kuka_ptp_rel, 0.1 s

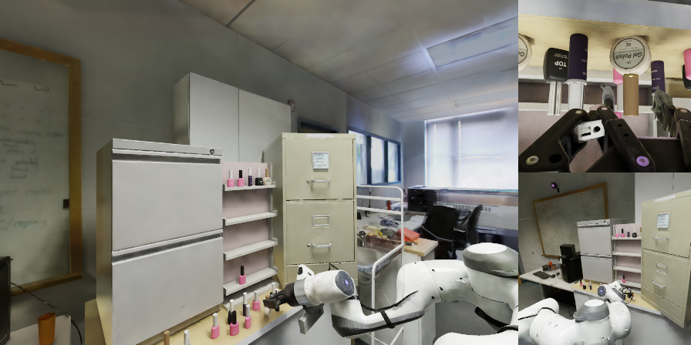R joints -95 80 75 -125 -144 157 62, 661 -100 67, 86 12 -50, -14 99 1, 46. Camera 35 452 573, 77 -63 1, -63 -77 -1

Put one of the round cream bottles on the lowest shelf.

PTP_REL {A1 0.05, A2 0.11, A3 -0.08, A4 0.12, A5 -0.10, A6 0.10, A7 0.01}
GRIP(6.1)
